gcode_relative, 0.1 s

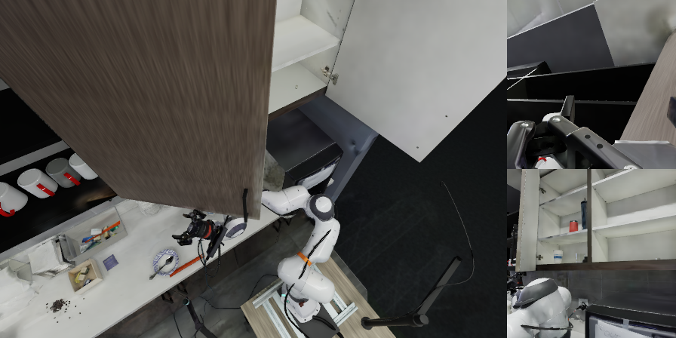R 402 357 630, 8 55 83, 39 -78 48, 88. Camera -36 291 1530, 47 -30 -83, -53 -85 0

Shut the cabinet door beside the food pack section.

G91 G1 X9.2 Y-11.3 Z-1.1 A-0.8 B-0.1 C-1.5 S87.8
